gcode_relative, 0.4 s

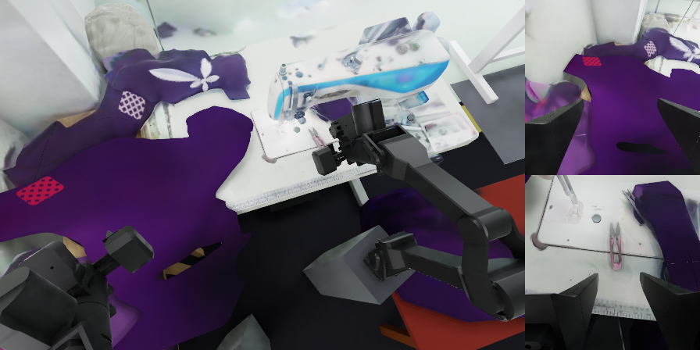R 289 -321 80, 49 -12 -86, -21 -98 1, 49. L 347 239 289, 78 3 -63, 2 -100 -2, 86. Camera 141 41 750, 29 -22 -93, -60 -80 0

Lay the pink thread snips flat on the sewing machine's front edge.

T1 G91 G1 X-6.7 Y1.7 Z9.3 A0.0 B0.0 C0.0 S50.4
